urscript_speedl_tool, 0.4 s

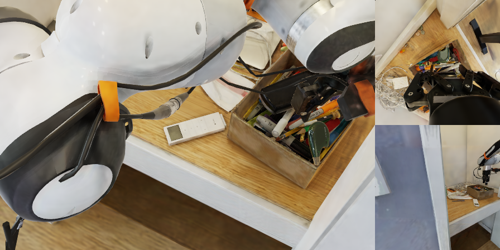R 254 736 470, 0 100 1, -94 0 -35, 81. Camera 893, 0 86 51, 100 0 0

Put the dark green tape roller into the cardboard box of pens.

speedl(in_tool([0.000, 0.000, -0.004, -0.01, 0.01, 0.00]), a=5)
rq_move(0)
